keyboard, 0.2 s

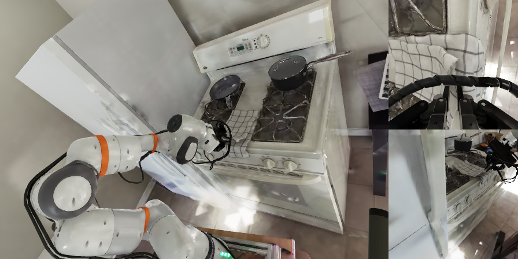R -233 669 655, 21 90 38, -44 44 -79, 14. Camera 735, -36 59 72, 85 53 0

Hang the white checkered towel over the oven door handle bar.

> x14
